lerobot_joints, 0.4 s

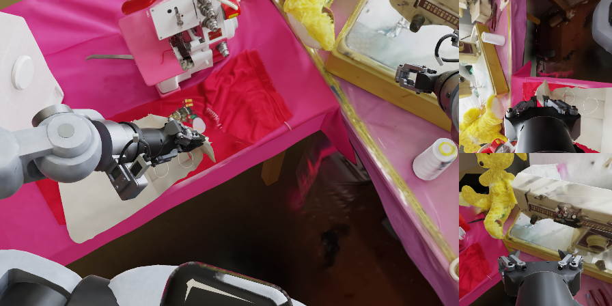R joints -111 -33 81 114 146 -29 43, 547 -210 232, 58 9 -81, 12 -99 -2, 90. L joints 95 4 -43 -138 9 8 29, 363 137 125, 45 -49 -74, -56 49 -67, 13. Camera 30 -11 1109, 31 9 -95, 28 -96 0
{"right_j1.pos": -110.7, "right_j2.pos": -32.9, "right_j3.pos": 81.4, "right_j4.pos": 114.4, "right_j5.pos": 146.0, "right_j6.pos": -28.5, "right_j7.pos": 43.0, "right_grip.pos": 100, "left_j1.pos": 95.1, "left_j2.pos": 4.3, "left_j3.pos": -43.3, "left_j4.pos": -138.2, "left_j5.pos": 9.4, "left_j6.pos": 7.9, "left_j7.pos": 29.1, "left_grip.pos": 14}

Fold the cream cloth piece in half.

{"right_j1.pos": -110.7, "right_j2.pos": -32.9, "right_j3.pos": 81.4, "right_j4.pos": 114.4, "right_j5.pos": 146.0, "right_j6.pos": -28.5, "right_j7.pos": 43.0, "right_grip.pos": 100, "left_j1.pos": 114.3, "left_j2.pos": -44.5, "left_j3.pos": -66.2, "left_j4.pos": -138.6, "left_j5.pos": 30.1, "left_j6.pos": -27.8, "left_j7.pos": 30.2, "left_grip.pos": 10}
